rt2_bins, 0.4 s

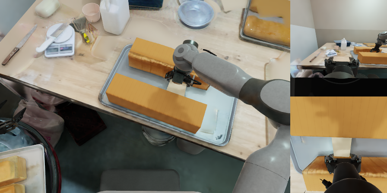R 621 -196 28, 18 -7 -98, 32 95 -1, 89. L 420 458 219, 90 -36 -26, -36 -93 3, 89. Camera 115 -34 935, 43 0 -90, 1 -100 0

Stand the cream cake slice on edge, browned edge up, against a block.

0 124 130 123 128 128 128 0 128 128 128 128 128 128 0
